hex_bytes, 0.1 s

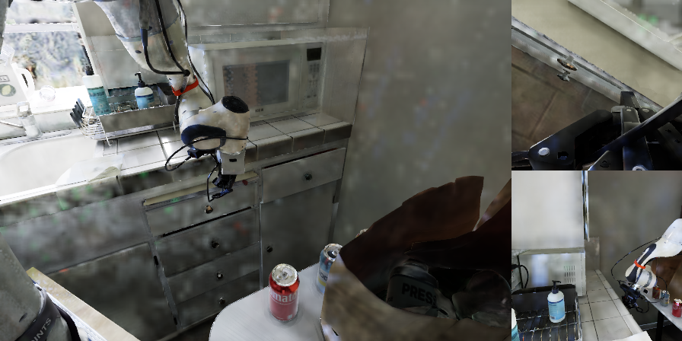R -118 478 730, -18 92 35, 59 -18 79, 0. Camera 576, -2 50 87, 100 3 0

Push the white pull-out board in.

81B81180D800800800FFA
